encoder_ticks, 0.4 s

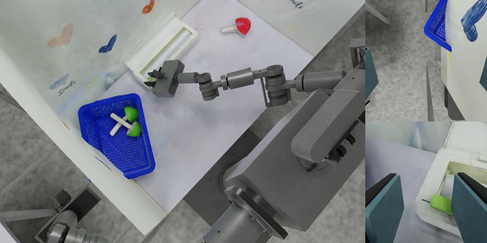R joints 138 -113 22 30 -7 -30 -122, 591 9 102, 72 38 -58, 44 -90 -4, 37. L joints -12 40 -38 -112 -100 122 -63, 341 473 430, 30 -1 -95, -1 -100 1, 82. Camera 142 271 1234, 18 -19 -96, -72 -69 0
3617,763,2301,2391,1973,1709,656,37,1915,2499,1610,771,907,3435,1330,82

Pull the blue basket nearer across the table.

3527,883,2264,2516,2079,1919,658,36,1915,2499,1610,771,907,3435,1330,82
